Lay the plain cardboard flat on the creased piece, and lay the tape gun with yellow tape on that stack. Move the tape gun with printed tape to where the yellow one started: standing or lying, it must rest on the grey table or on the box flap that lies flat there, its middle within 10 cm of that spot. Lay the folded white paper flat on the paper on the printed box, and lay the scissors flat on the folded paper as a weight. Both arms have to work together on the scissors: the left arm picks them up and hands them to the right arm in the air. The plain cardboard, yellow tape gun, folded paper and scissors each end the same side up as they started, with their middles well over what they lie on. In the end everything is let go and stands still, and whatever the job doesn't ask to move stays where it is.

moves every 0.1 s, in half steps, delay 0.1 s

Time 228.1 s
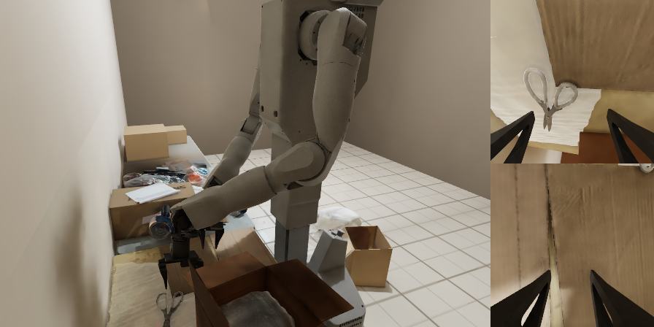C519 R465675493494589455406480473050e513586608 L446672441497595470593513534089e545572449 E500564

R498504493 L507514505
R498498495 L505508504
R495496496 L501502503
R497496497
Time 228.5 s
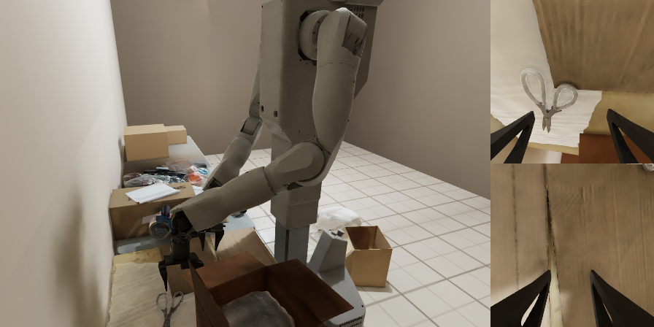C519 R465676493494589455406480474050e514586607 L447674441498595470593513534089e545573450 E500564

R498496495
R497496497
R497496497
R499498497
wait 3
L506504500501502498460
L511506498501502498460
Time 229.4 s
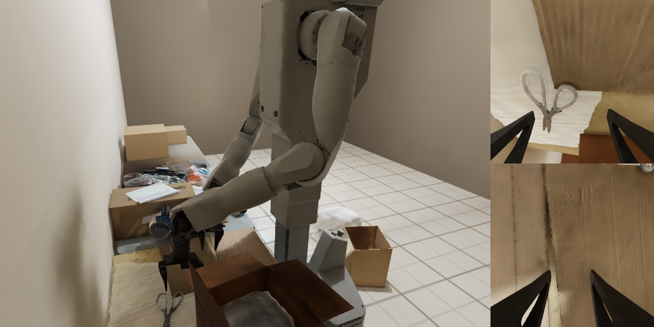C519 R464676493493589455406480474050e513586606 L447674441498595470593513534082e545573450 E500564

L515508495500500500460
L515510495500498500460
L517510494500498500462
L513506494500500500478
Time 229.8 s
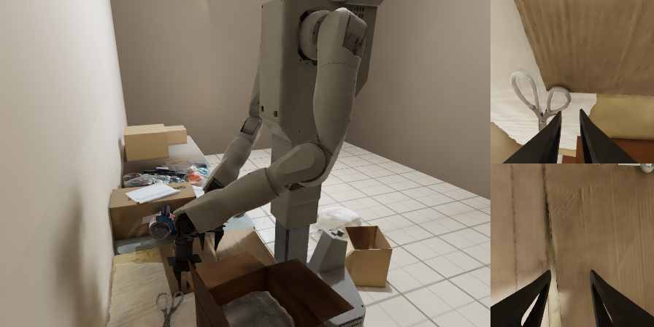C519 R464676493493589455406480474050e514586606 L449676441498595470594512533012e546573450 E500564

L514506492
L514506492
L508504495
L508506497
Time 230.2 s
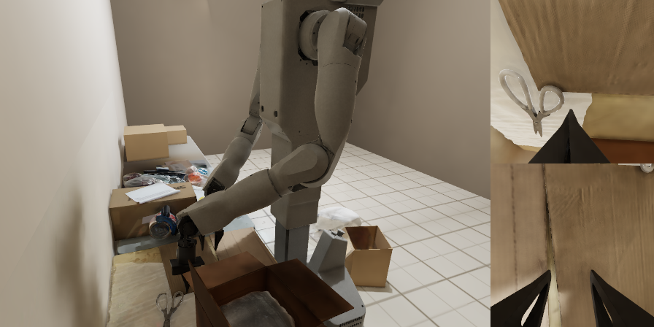C519 R464676493493589455406480474050e514586606 L452678440498595470594512533000e548574450 E500564

L508508497
L508506497
L507510498
L505512498
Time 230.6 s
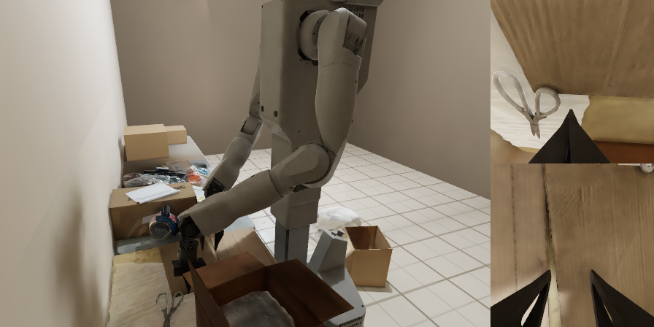C519 R464676493493589455406480474050e514586606 L453679440498595470594512532000e549574450 E500564

L501510496
L499510502
L499512504
L497512501
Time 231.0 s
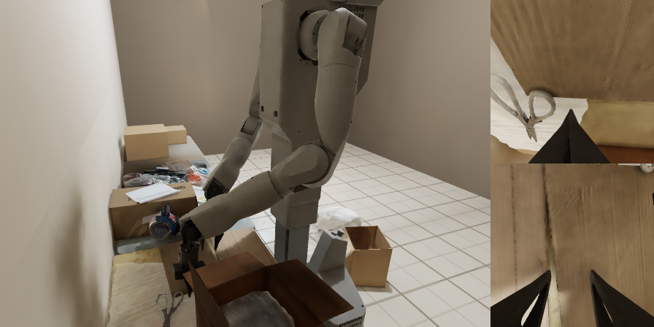C519 R464676493493589455406480474050e514586606 L454681439498595470594512532000e548574451 E500564

L497510501
L497508501
L497510501
L500500500
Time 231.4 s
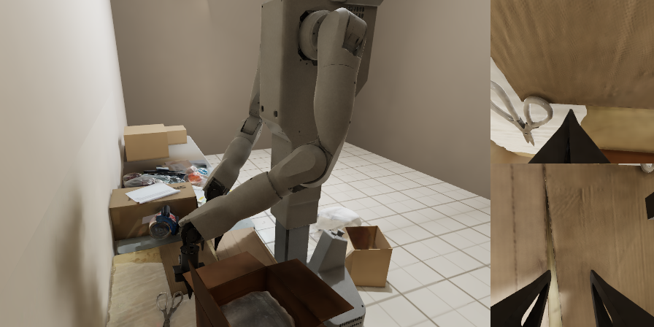C519 R464676493493589455406480474050e514586606 L454683439499595470594512533000e547575452 E500564

L500500500
hold
hold
hold
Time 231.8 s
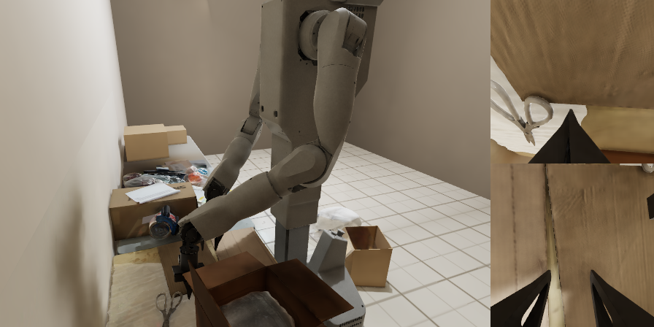C519 R464676493493589455406480474050e514586606 L453683439498595470594513533000e547575452 E500564

L500496500501498498500
L500490500
L493490495
L489494494
L486494492
L483494489
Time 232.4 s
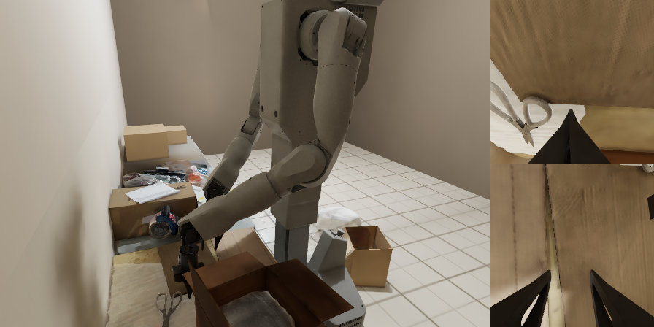C519 R464676493493589455406480474050e514586606 L453683439500596471594511534000e546574452 E500564

L480494490
L480494490
L478494490
L480494490
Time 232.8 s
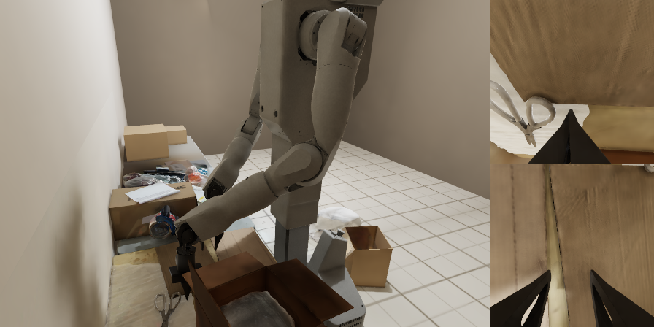C519 R464676493493589455406480474050e514586606 L451683438500596471594510534000e544574453 E500564

L480494490
L478494490
L500500500500500500500
L500500500
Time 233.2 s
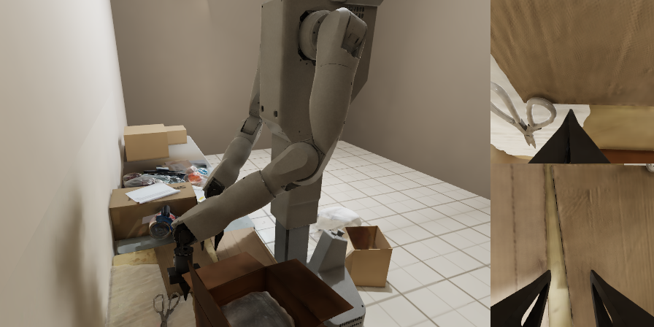C519 R464676493493589455406480474050e513586606 L450683438501596471593509534000e542574454 E500564

L504500500
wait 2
L487478495500500500540
L472460489500500500540
L452450509507500503540
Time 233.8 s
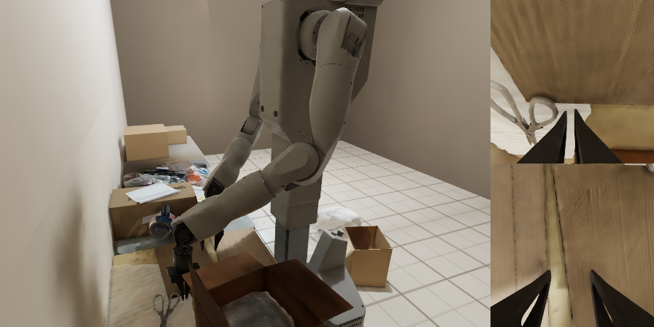C519 R464676493493589455406480474050e513586606 L450682438502596472594508534019e542573454 E500564

L436444529513500505540
L443460555522500504540
L459484574527500502533
L478500571523500500517
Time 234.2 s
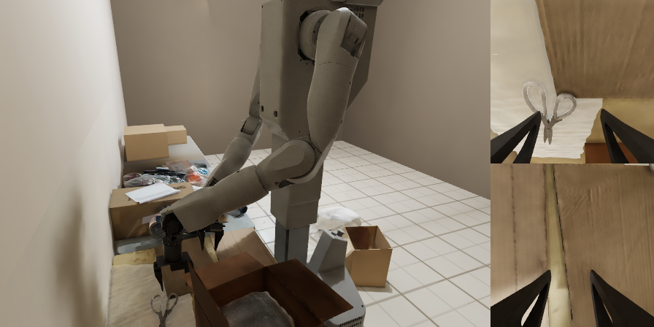C519 R464676493493589455406480474050e513586606 L441674444500598483593506535079e538572453 E500564

L486504572522500498506
L486504572524498498500
L482502564522498500500
L480502563522500500500
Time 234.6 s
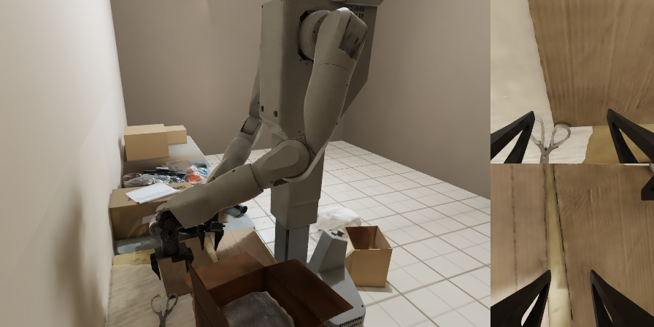C519 R464676493493589455406480474050e513586606 L438675458501600499593499536089e535573458 E500564

L484502560520500499500
L483498551517498500500
L484496541515498499500
L488496525509500499500
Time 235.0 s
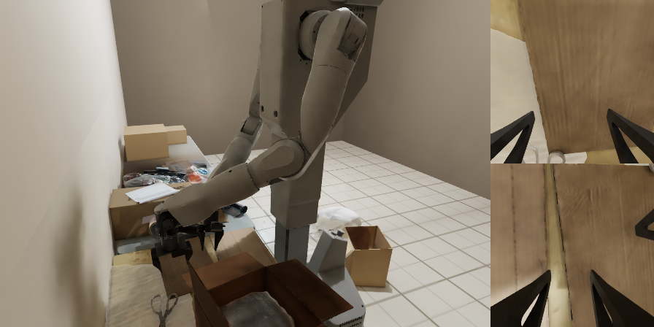C519 R464676493493589455406480474050e513586606 L436676469502599513593493536089e532573463 E500564

L489496517506500500500
L487494517506500500500
L489494517506500500500
L489494517506500502500
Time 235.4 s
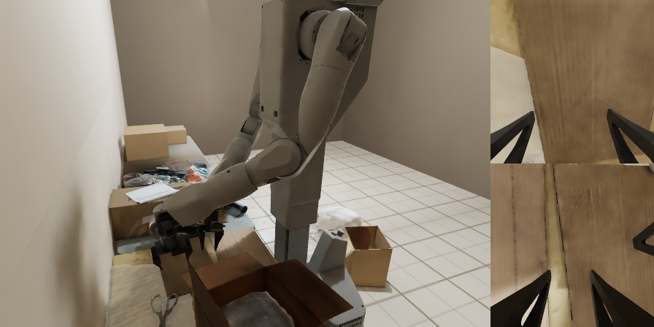C519 R464676493493589455406480474050e513586606 L435676473503598518593491535089e530573465 E500564

L487494517506498502500
L490498515506498500500
L492498516506500500500
L489496511
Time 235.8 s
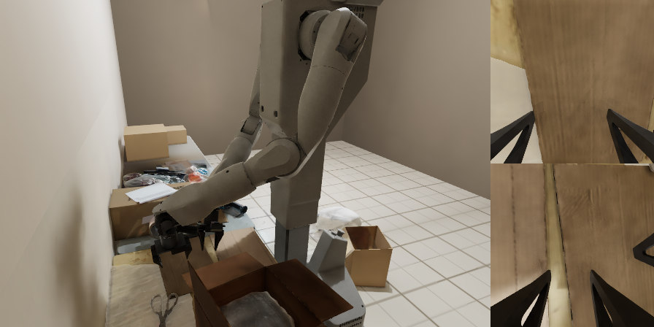C519 R464676493493589455406480474050e513586606 L434676476503598522593489535089e530574466 E500564

L490494503
L492492499
L493494497
L493494497
L494494500
L494494500
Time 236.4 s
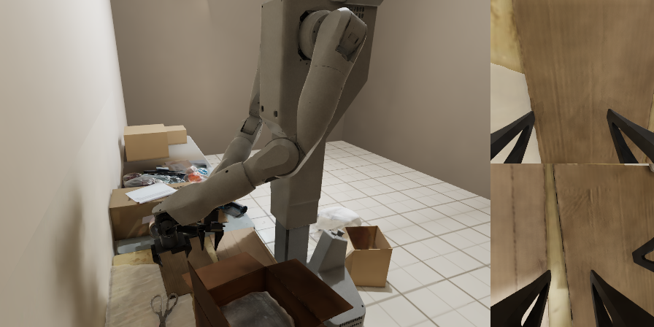C519 R464676493493589455406480474050e513586606 L434676477503597523593489535089e529573467 E500564

L496498499
hold
hold
hold
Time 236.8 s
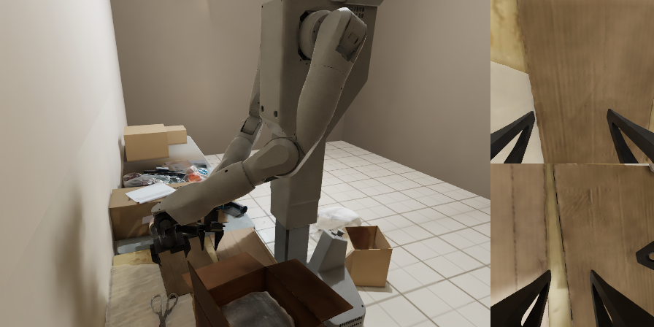C519 R464676493493589455406480474050e513586606 L433676477502597523593490535089e529573467 E500564

hold
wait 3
L510500478492500499460
L519500456484500496460
L528500431478500496460
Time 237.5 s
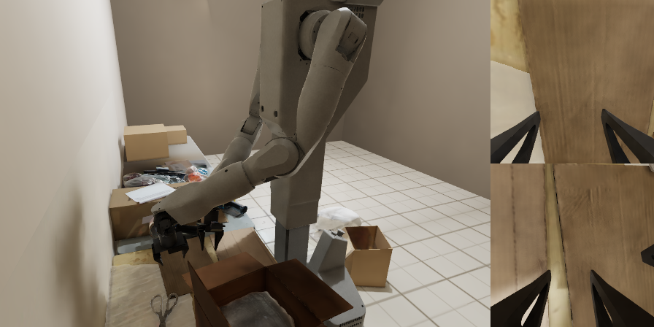C519 R464676493493589455406480474050e513586606 L433675476502598520593490535065e529573466 E500564

L534502421474498495460
L533504429476498495462
L532504433478500496478
L532502433476500495500
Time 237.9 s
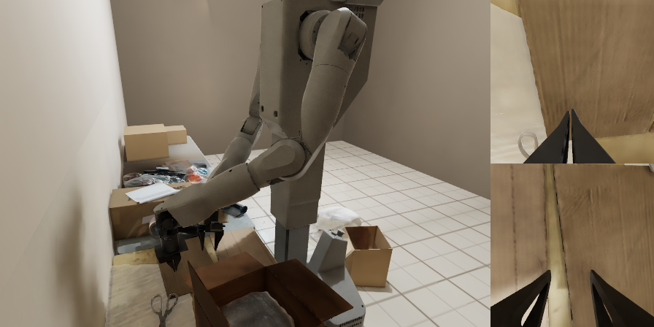C519 R464676493493589455406480474050e513586606 L438675462505600504592494538001e533573460 E500564

L530500439479500494500
L530500439481500495500
L524500441480500497500
L521500450482498497500
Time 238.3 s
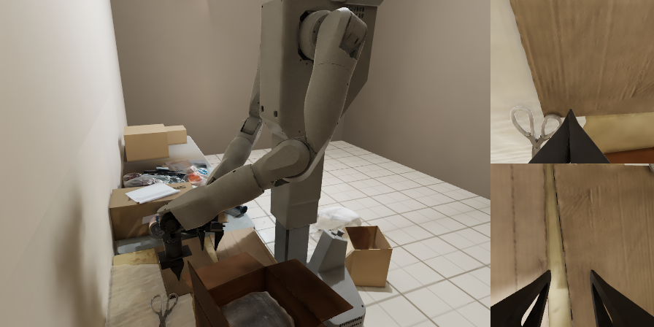C519 R464676493493589455406480474050e513586606 L444676451508599490592496538000e536572456 E500564

L517498460486498497500
L512498475492500499500
L510498478492500499500
L510500478492500499500
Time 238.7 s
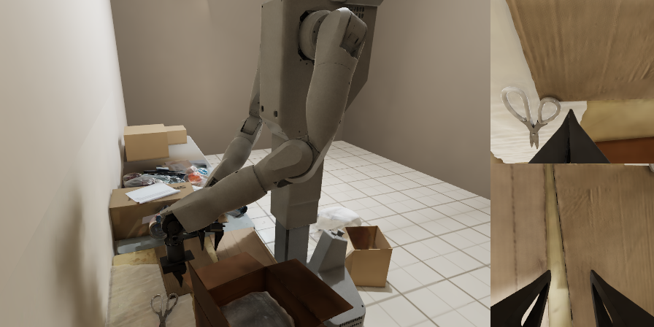C519 R464676493493589455406480474050e513586606 L446675444510598482592498539000e537572453 E500564

L510500480493500497500
L507500481494500498500
L507500481494500500500
L506498479492500499500
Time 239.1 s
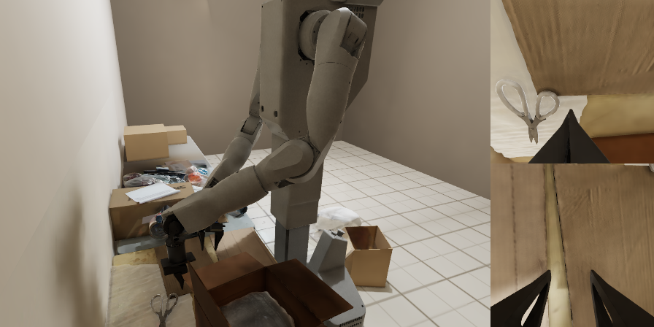C519 R464676493493589455406480474050e513586606 L448676442510597479592499539000e538571453 E500564

L508498478493500497500
L503498486
L501496492
L500496494
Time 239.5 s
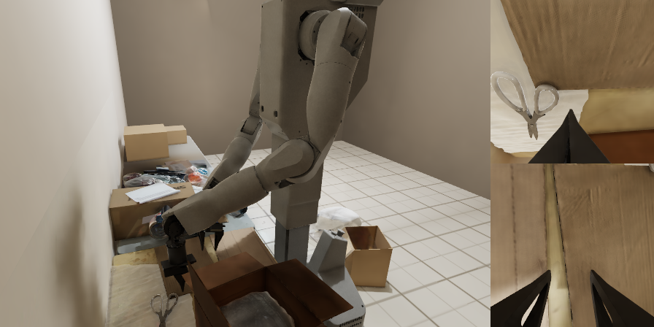C519 R464676493493589455406480474050e513586606 L449676440511596476592499538000e538571452 E500564

L502498494
L502500494
L501500496
hold
L500504496
L500510494
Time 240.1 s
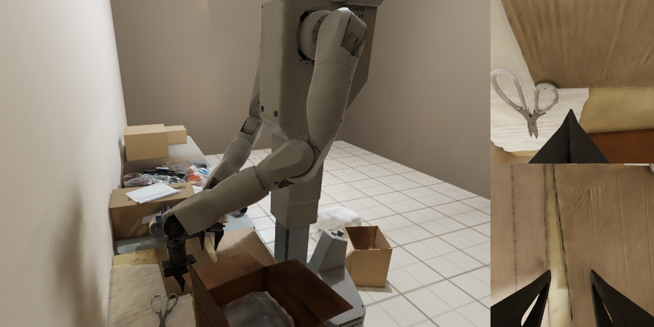C519 R464676493493589455406480474050e513586606 L449676439511596475592499539000e538571452 E500564

L500514494
L499514497
L497512503
L495510502
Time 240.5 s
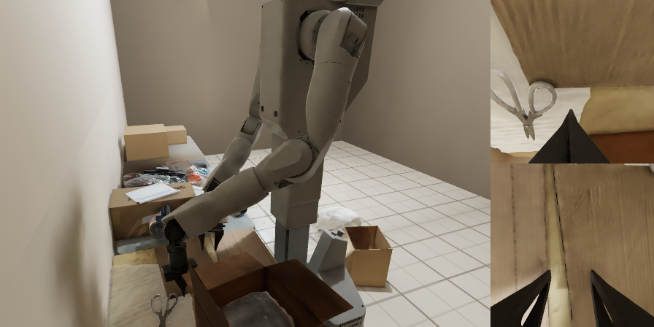C519 R464676493493589455406480474050e513586606 L450678437512596474592499539000e537571453 E500564

L495510502
L495512502
L496514505
L496514505
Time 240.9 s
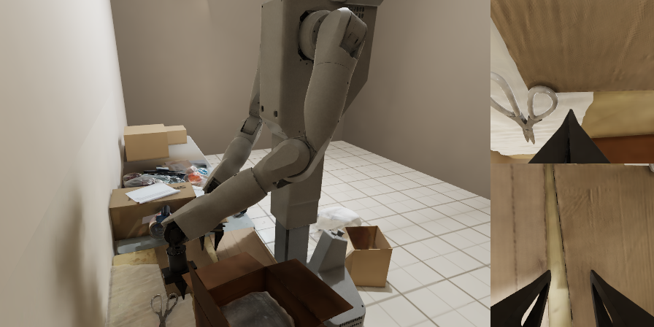C519 R464676493493589455406480474050e513586606 L450680436512596474592499539000e536571454 E500564

L495512507
L496508505
L496502505
L496500505
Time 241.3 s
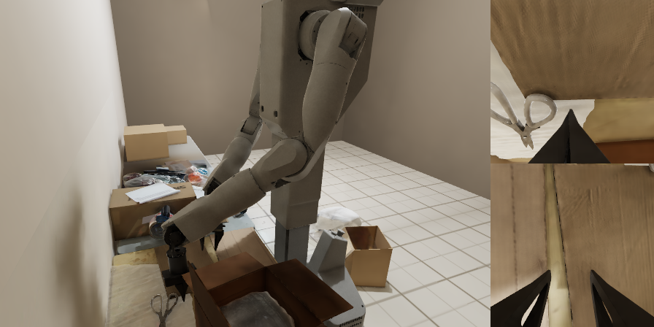C519 R464676493493589455406480474050e513586606 L450682436512596474592499539000e534572456 E500564

L497500503
L497500503
L496500505
hold
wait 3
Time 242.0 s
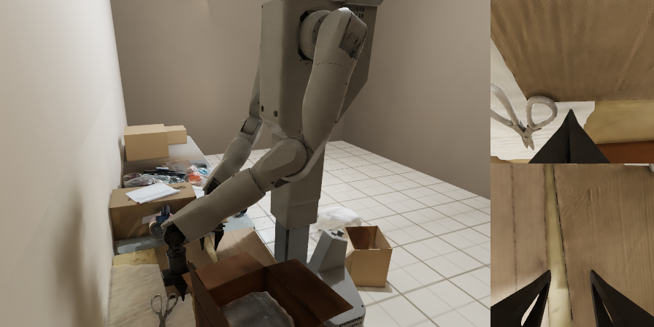C519 R464676493493589455406480474050e513586606 L449682437512596474592499539000e534572456 E500564

hold
L501498498499500502540
L500498500500500500540
L502500501500500500540
L503500499500500500540
L504502500500500500540
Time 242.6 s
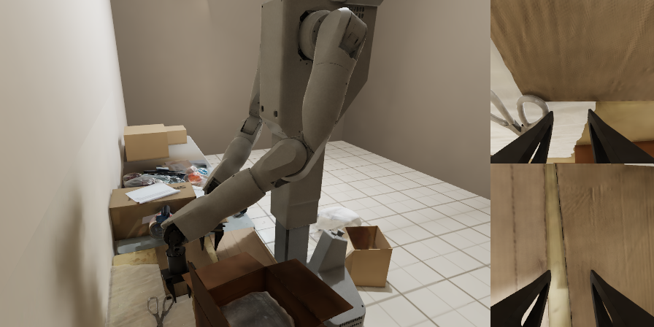C519 R464676493493589455406480474050e513586606 L449682437511596475592499539050e534572456 E500564

L501500498500500500533
L501500498500500500517
L501500498500500500506
hold
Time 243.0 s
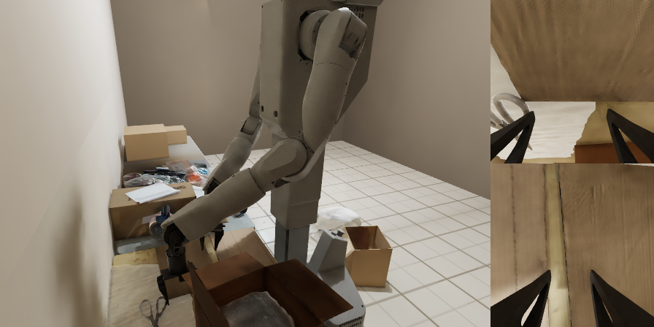C519 R464676493493589455406480474050e513586606 L449682437511596475592499539089e534572456 E500564

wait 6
L494498498
L487494495
L486472503
L482448513
